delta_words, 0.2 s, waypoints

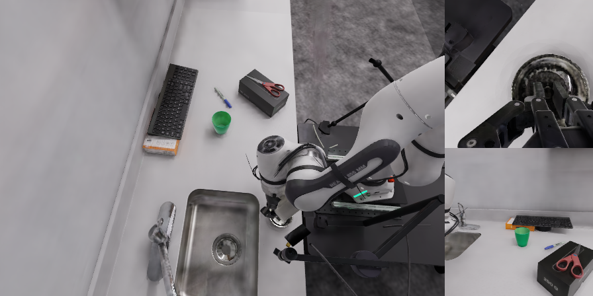R 205 856 170, 23 91 -34, -82 0 -57, 13. Camera 1030, 0 89 45, 100 0 0

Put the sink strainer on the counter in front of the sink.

R left 1 away 2 close 10
